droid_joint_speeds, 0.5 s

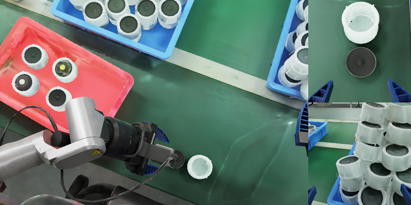R joints 11 -16 -24 -120 112 -48 48, 431 -311 237, 92 28 -29, 28 -96 -5, 102. L joints -4 33 -36 -125 -136 -71 -49, 210 3 74, 5 -60 -80, -100 -9 0, 67. Camera 183 12 1047, 15 6 -99, 36 -93 0

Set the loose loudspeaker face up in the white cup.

[0.00, 0.00, 0.00, 0.00, 0.00, 0.00, 0.00, 0.00, -0.06, -0.23, -0.17, 0.37, -0.17, 0.18, 0.08, 0.35]
